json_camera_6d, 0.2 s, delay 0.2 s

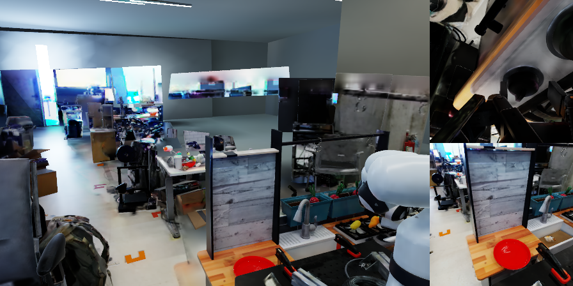R 903 452 1337, 27 79 55, -82 -12 57, 51. Camera 763, 0 -98 -22
{"arm": {"position": [0.903, 0.452, 1.337], "rotation": [-0.512, 0.603, -0.612, -0.816, -0.119, 0.566], "gripper": 0.051}}

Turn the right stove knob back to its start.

{"arm": {"position": [0.907, 0.452, 1.336], "rotation": [-0.502, 0.610, -0.613, -0.822, -0.116, 0.557], "gripper": 0.051}}
